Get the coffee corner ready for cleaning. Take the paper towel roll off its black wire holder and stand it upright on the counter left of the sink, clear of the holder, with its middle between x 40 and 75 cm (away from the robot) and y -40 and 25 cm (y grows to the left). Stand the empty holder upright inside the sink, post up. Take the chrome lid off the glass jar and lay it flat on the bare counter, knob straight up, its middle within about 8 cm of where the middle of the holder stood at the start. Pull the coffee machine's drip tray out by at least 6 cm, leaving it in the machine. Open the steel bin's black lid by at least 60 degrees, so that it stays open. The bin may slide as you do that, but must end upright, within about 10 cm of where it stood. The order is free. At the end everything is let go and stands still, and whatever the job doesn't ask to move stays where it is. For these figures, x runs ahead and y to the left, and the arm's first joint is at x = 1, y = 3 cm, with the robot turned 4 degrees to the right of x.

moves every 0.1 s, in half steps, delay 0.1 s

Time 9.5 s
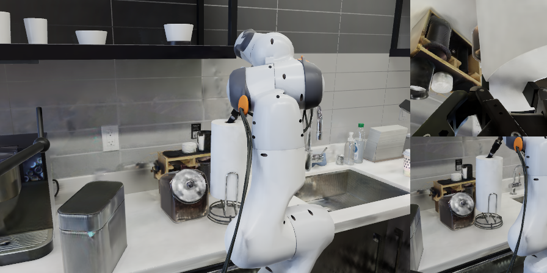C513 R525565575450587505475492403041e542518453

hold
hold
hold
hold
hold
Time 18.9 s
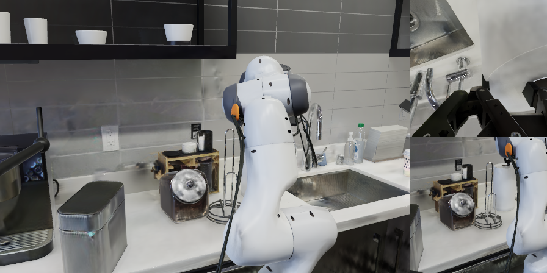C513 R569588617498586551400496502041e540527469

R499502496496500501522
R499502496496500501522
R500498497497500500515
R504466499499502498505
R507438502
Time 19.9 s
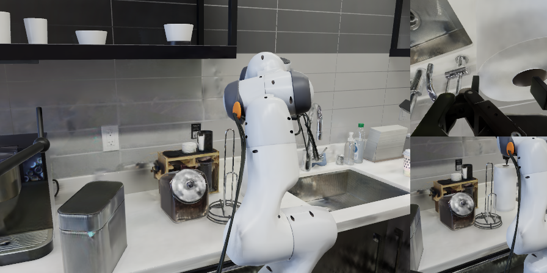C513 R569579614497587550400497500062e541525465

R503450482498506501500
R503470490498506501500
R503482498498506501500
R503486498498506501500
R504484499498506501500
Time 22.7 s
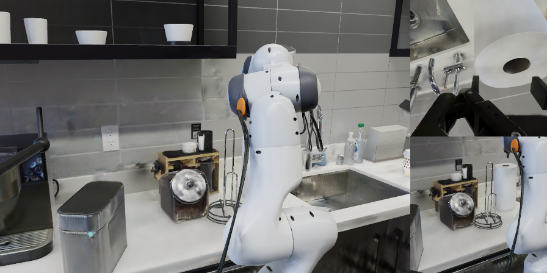C513 R566569606490587549401493492062e544520455

R395442333512450516500e529448321
R380450314514446512500e524462302
R370464302517442505500e519478293
R361476291519438498500e511494284
R370486292521442494500e503508285
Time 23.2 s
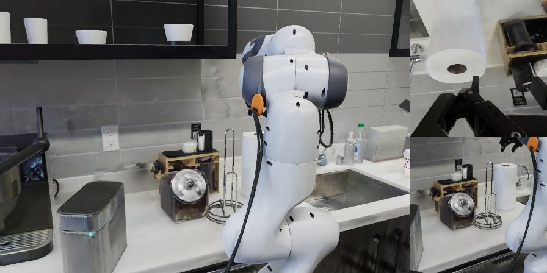C513 R547557578470582549409491459062e548514428

R391496313519450492500e497518308
R424510353515464493500e495522350
R457518404512478496500e494518400
R477522442506488498500
R488522469504492499500
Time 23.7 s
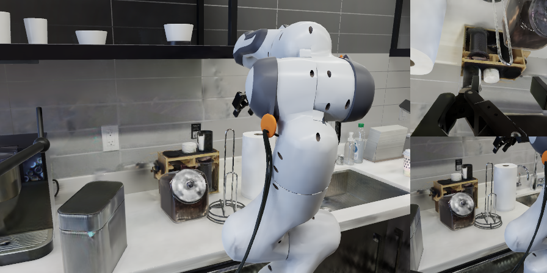C513 R534554556463580548419498441062e548515406

R488518482503494500500
R489516486504494502500
R487512487504496502500
R490510487
R494504489
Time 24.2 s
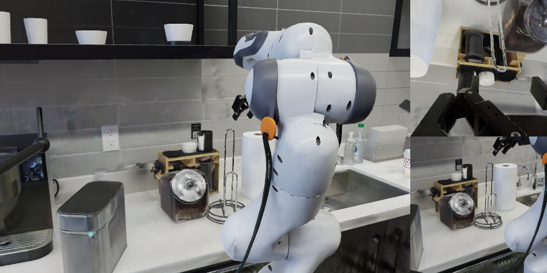C513 R533556554462580547421498439062e548515403

R498498494
hold
hold
R501500504
R499502506
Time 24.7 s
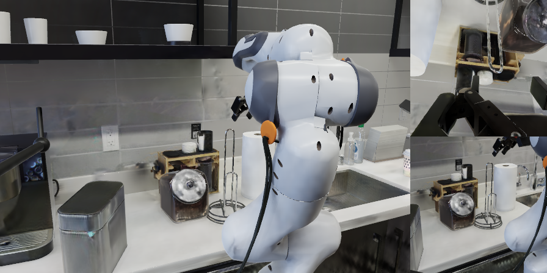C513 R532556553462579549420499439062e547516401

R499502506
R499500506
R499500506
R499500506
R499500506
R496510514500484500484
R492520525501470502484
R488530533501458502487
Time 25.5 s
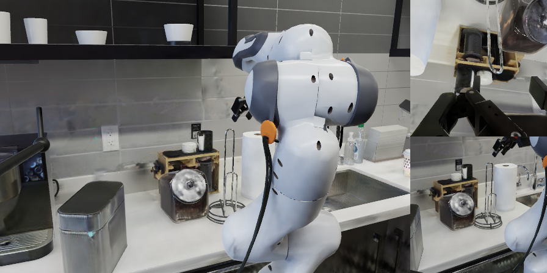C513 R532557554460578548423500436050e548515403

R487532538500450503500
R484530538498446504500
R483528539498446504500
R482526538497450502500
R477528536497456502500
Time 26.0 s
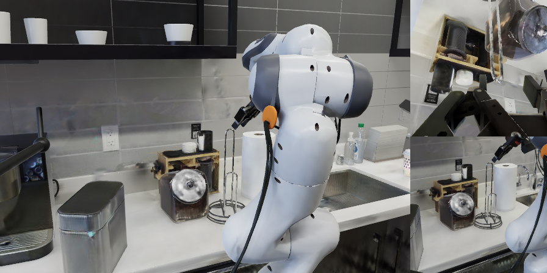C513 R530565560446577535445500416046e550513415

R471528531498470501500
R467532526497480500500
R464532519497488500500
R461532516496492501500
R474518513
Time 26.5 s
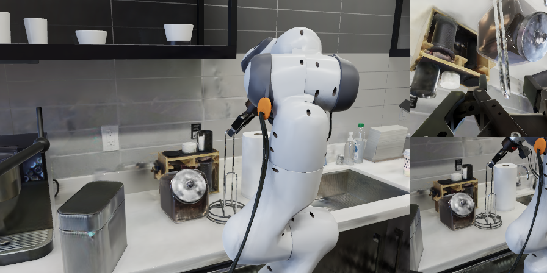C513 R524573564442577527456499410046e549513425

R485508510
R493498508501498502460
R497492505503498500460
R498490504503498500460
R498492504500500500466
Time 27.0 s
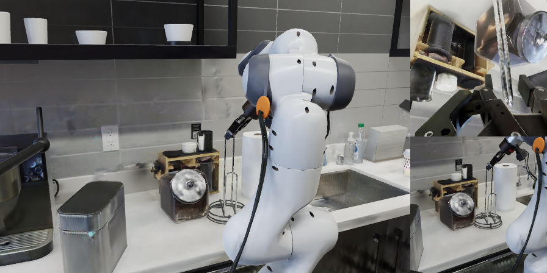C513 R523575565442577527457499410024e549513427

R497492502500500500476
R498494501500500500485
R500496500500500500494
R500496500500500500494
R500496500500500500494
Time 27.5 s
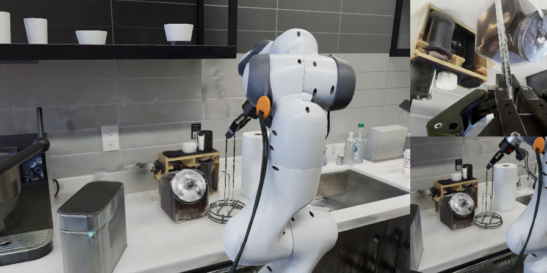C513 R522574565441576527458499409007e549513427

R500496500
R500496500
R500496500
R500496500
R500476500
R502458499
R502440499
R502428496
R499444493
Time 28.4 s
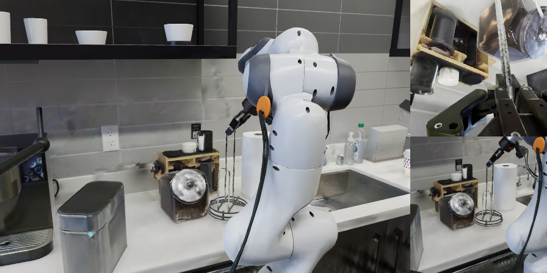C513 R522569566442576528458501409007e549513427

R501462492
R501480489
R501490489
R501492489
R501490489
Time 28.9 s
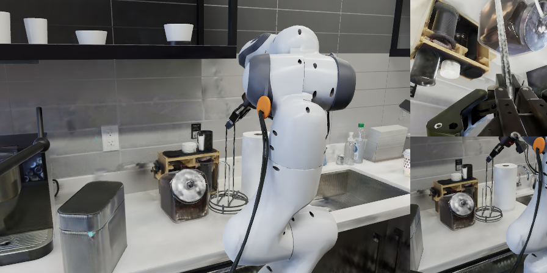C513 R522566567442576528458501409007e549513427

R503490490
R501490492
R501494494
R499496496
R499498496
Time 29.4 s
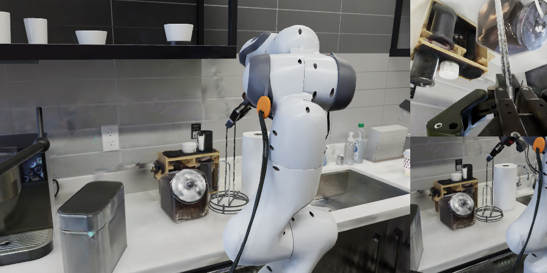C513 R522565566442577527458499409007e549513427

R499498496
R499498496
hold
hold
hold
hold
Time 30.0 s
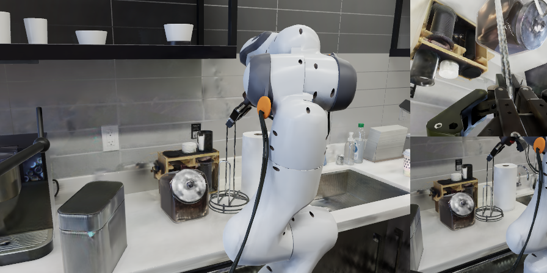C513 R522564565442577527458499409007e549513426

R497504500
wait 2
R527504499500510500494
R558504499500520500494
R586502498500528500494
R602500500502532499494
R608500501503534498494
R607502502505536496494
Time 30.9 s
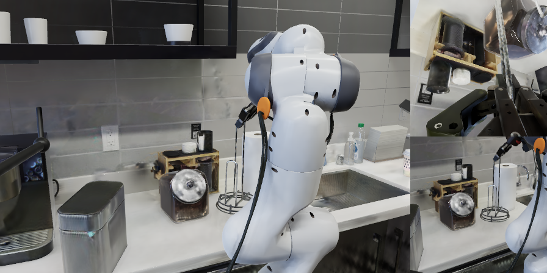C513 R535564565445577533445497416007e550513424

R603502504505536496494
R602504506503536498494
R600504510504534499494
R601504514503534498494
R601504521503536498494
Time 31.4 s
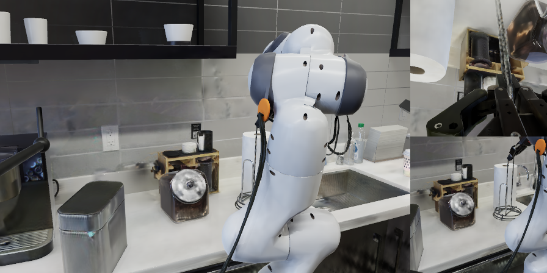C513 R553564565453577544429497430007e551513420

R602504526505536496494
R602502531505536496494
R601504537502534496494
R602506544502534496494
R605508552501534494494
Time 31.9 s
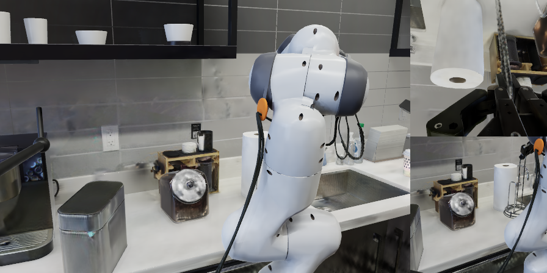C513 R570564568463576554416497447007e551513420

R606506562501536494494
R608502568499536493494
R607500573499536493494
R607498576501534492494
R608498580501534492494
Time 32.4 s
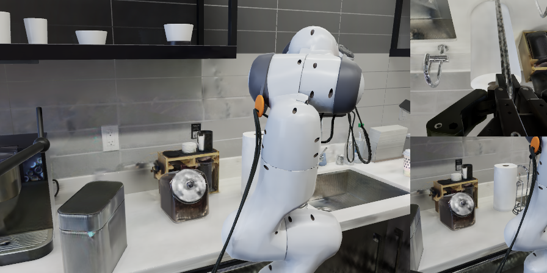C513 R586564575475576560406496466007e551513427

R608500580501534492494
R607500583501536492494
R606500584501536492494
R604500588501536492494
R604498588499536493494
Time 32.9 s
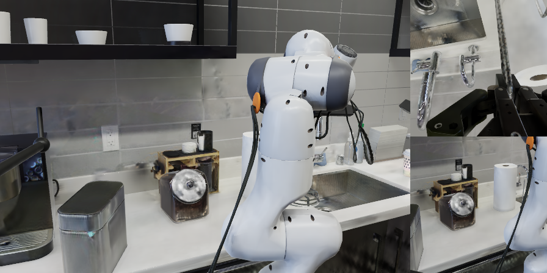C513 R601565585487576564401495486007e552515438

R604498591500534490494
R605498590500534490494
R606498592500536490494
R606498592500536490494
R605496593498536488494
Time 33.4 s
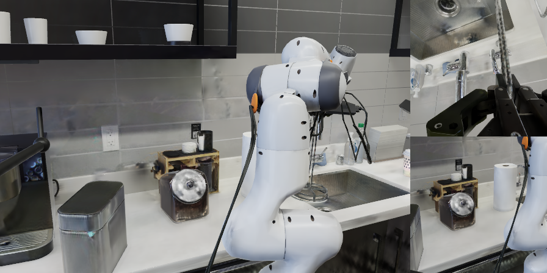C513 R615565596500577564400494507007e553519452

R605496593500534487494
R605496593500534487494
R604498591500534487494
R596508585498530488494
R585518578497526487494
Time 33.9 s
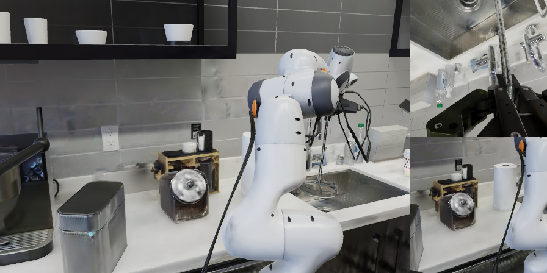C513 R631565608514577563404494528007e556527466

R567538564496520488494
R551554551496514488494
R537572537497508490494
R527580527498504488494
R523584523501502489494
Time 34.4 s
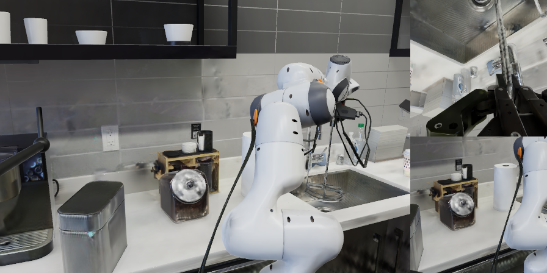C513 R637576614520578559407495537007e558535476

R518590516503502490494
R510594513503500490494
R506596511503498490494
R505594509503496490494
R505594509504494489494
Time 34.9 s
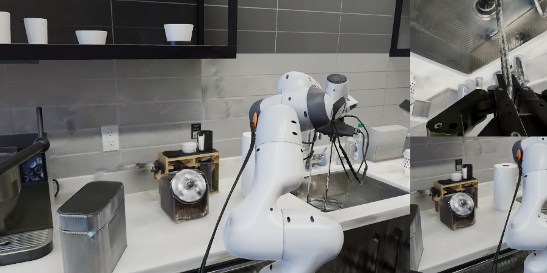C513 R639594615522579558409495540007e558538480

R506588508504494489494
R509578505504494489494
R511564504501494489494
R512540503501494489494
R514530504501494489494
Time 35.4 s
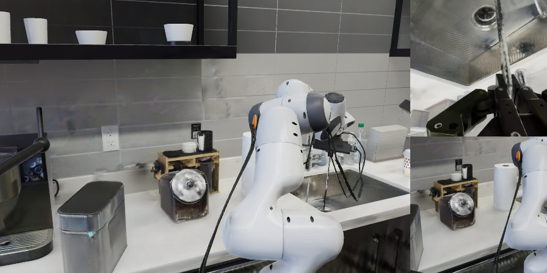C513 R638609615522579558409495540007e558541482

R512524506504494489494
R512524506504492489494
R512524506504494489494
R512524506501494489494
R512522506501494489494
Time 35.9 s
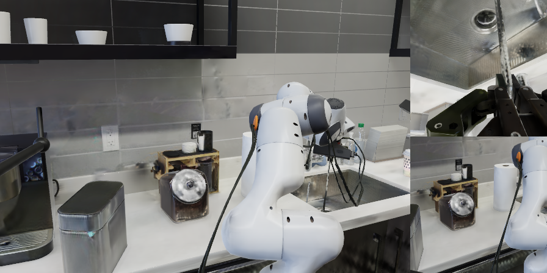C513 R638613615521578558409495540007e559542483

R512522506501494489494
R512522506503494488494
R512516506503494488494
R511510504503494488494
R511506504501494489494
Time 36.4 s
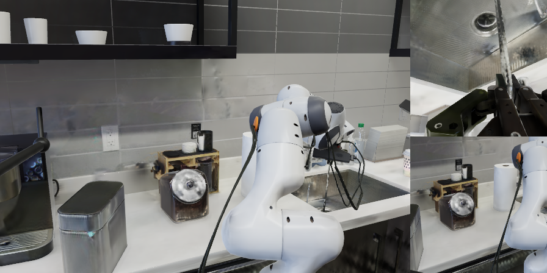C513 R638616616521578558408495540007e559543484

R511502504501494489494
R512502503501494489494
R512502503501494489494
R510504503503496490494
R507504502501498494494
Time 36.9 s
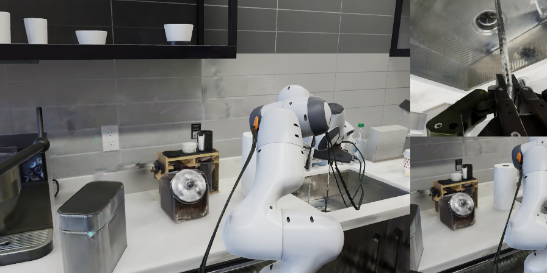C513 R639616616523577559408498538007e559543484

R504502502
hold
hold
hold
R498498501500500500540
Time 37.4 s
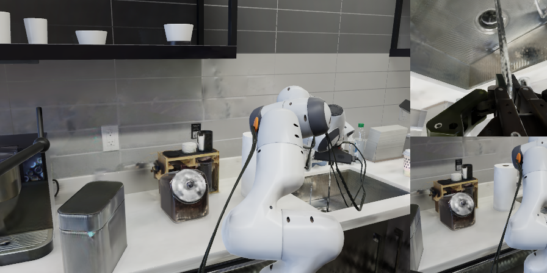C513 R640617616524577559407499538007e559543484

R498498501500500500540
R498498501500500500540
R495508497498498501533
R495514494497500502523
R497516493497500502514
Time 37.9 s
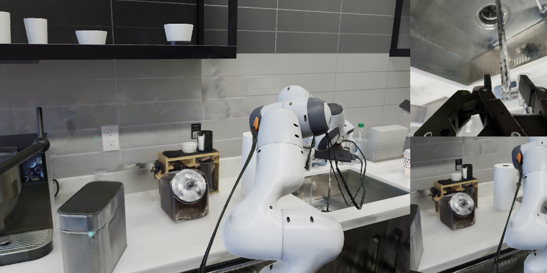C513 R640615617524576561407499538045e559543484

R497516493497500502505
R495514494
R496512495
R496508498
R497504500
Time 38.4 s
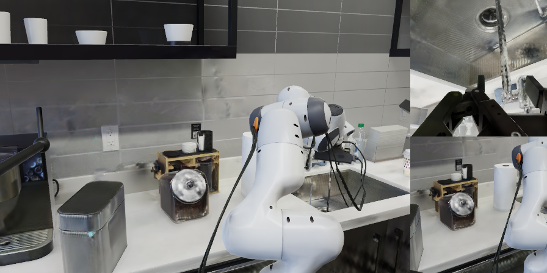C513 R640617616524576560408499538050e559543484

hold
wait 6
R493476485
R487456467
R479438448
R472428430
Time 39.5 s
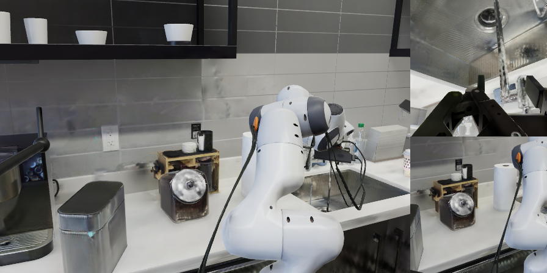C513 R639614615524576560407499538050e558541482

R467426417
R465432408
R461436403
R461442403
R461442403
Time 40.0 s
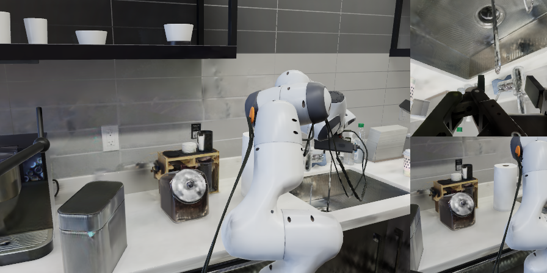C513 R635600605524576561407500537050e554530471

R459444404
R460442409495500504500
R460440412495498504500
R465434421492494506500
R467428427489490506500
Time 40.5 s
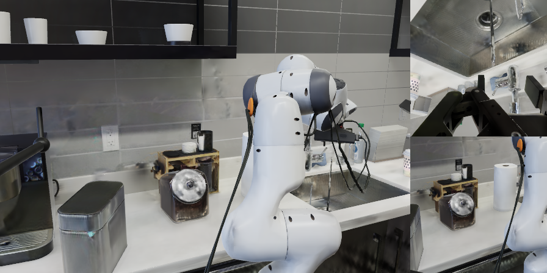C513 R630588592523577560406501535050e552521458

R473422437485484507500
R478416446482480509500
R487438464487484506500
R499460480490490500500
R508484491495496497500
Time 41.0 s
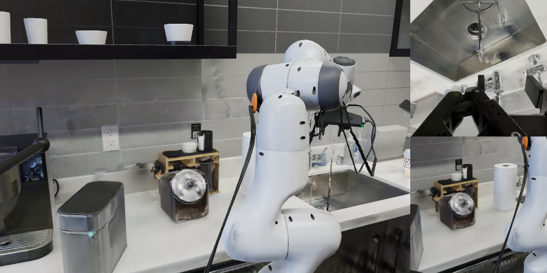C513 R625575584512582556403497525050e553517448

R512500496493498495500
R513502497496500495500
R513500497496500495500
R514500499
R513500500
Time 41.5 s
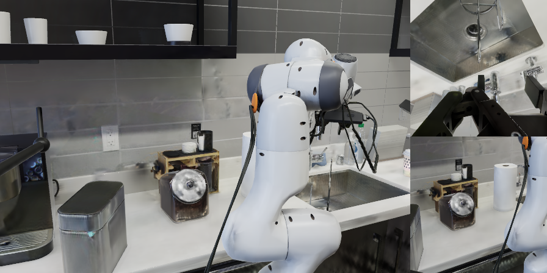C513 R625575583512583555403498524050e553517447

R508498501
R505498503
hold
hold
hold
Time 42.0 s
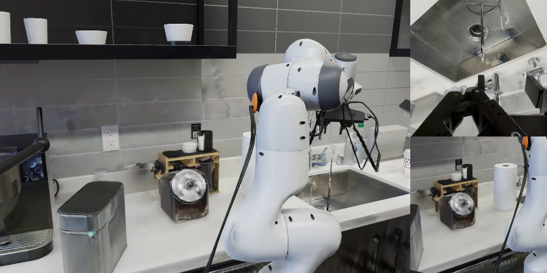C513 R626575584513583554403499524050e553517448

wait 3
R483504501e498498494
R438512506499498506500e493494482
R369524510499492508500e487488462
R284536509498486514500e482480435
R204544491500478516500e478474405
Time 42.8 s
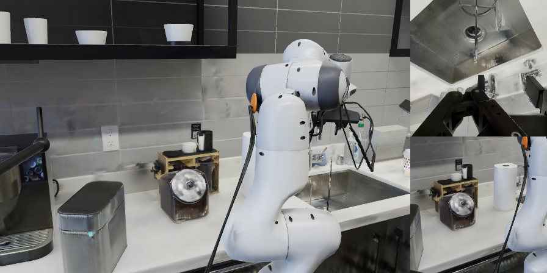C513 R615578587510585552402498521050e551517446

R262528480503482513500e486476409
R231526451506478511500e489476386
R199528415506474508500e495478366
R264522420505478506500e500484385
R222526389507472505500e505488368
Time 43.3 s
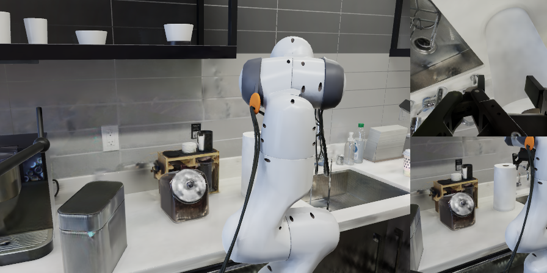C513 R563585584497586550400493506050e548514435

R318516407508482504500e510494397
R279528374510476500500e515498381
R255536340512470498500e519506367
R303530363512476498500e518506388
R301536337513472500500e526512379
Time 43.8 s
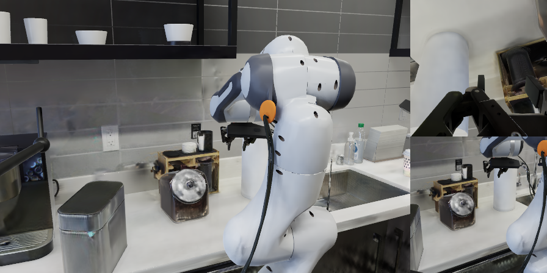C513 R521590566490586550401494490050e548513420

R326540327516472498500e534520379
R341546320516472495500e536524379
R368546332516476498500e538526390
R414534369513482500500e534524411
R459520417511490501500e526518436
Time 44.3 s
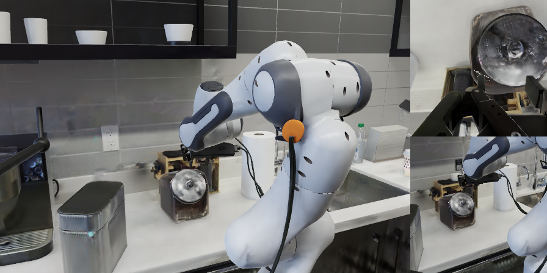C513 R492598540486584552403499474050e551515406

R487508454510494503500
R494502474508496504500
R493502482507498505500
R492504483507498505500
R492504483507498505500
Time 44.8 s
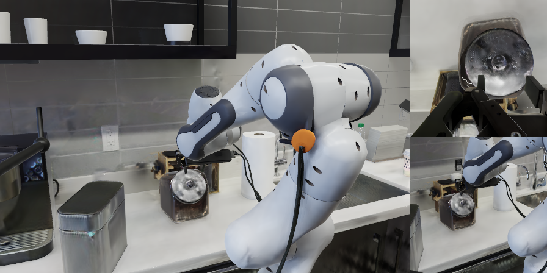C513 R491598536485583553404500473050e552516400

R493504482504498505500
R496502485
R497498490
R498496494
R500498500
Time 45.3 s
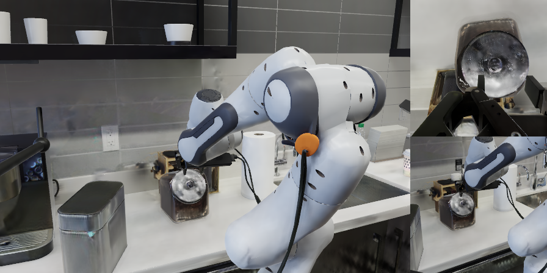C513 R491599534483582555404499472050e554517399

hold
R500502503
R498502504
R498502504
R498502504
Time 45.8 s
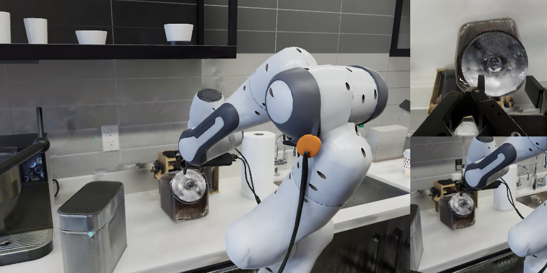C513 R491598534483582555404499472050e554517398

R498502504
R498502504
R498502504
R498502504
R498500504
R498498504
R498496504
R498496504
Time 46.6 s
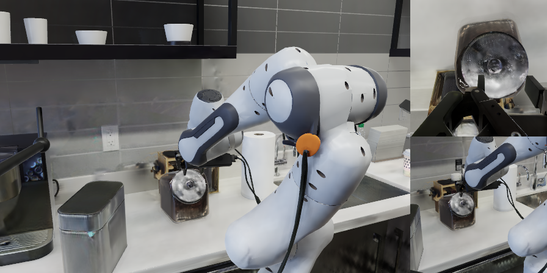C513 R491599534483582555404499472050e554517399

hold
hold
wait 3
R498518514500496500500
R498536530500492500500
R495552545502488499500
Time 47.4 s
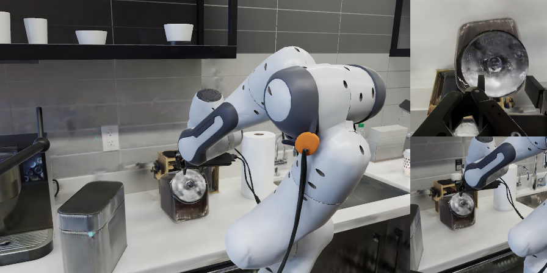C513 R490600535482582555404499471050e553516402

R492562555502484499500
R488562553502486499500
R487554548502490499500
R485544542502492499500
R485538535
